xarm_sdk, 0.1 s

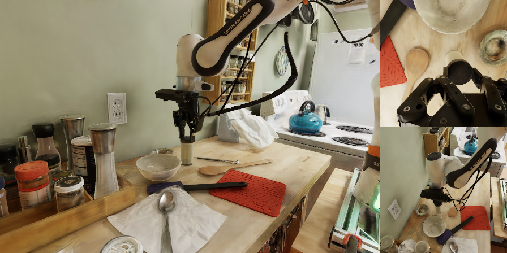R 542 250 104, -1 -1 -100, 100 -3 -1, 50. Camera 54 763 317, 66 -71 -23, -73 -69 4
arm.set_servo_cartesian([542.3, 250.0, 103.7, -179.7, 0.4, 88.0])
arm.set_gripper_position(483)

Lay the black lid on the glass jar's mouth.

arm.set_servo_cartesian([541.3, 251.2, 104.0, -179.4, 0.1, 88.2])
arm.set_gripper_position(97)
